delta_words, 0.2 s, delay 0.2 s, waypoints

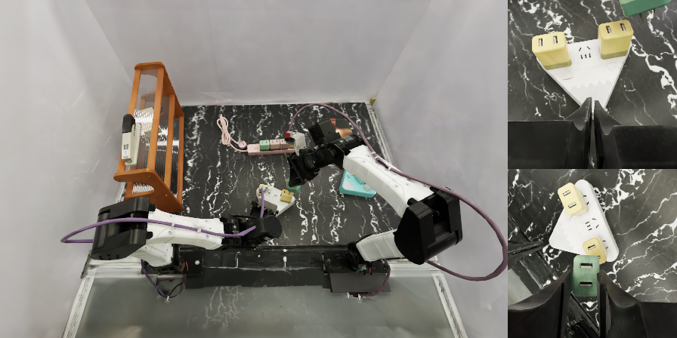R 115 695 363, -60 79 13, 64 37 68, 26. L 29 748 277, 38 48 79, 90 -1 -44, 0. Camera 845, -2 86 51, 100 3 0

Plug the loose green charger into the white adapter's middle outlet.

R left 43 up 24 away 12 tipaway 21 ccw 11 tipleft 19 close 26 L right 0 tipaway 0 open 1
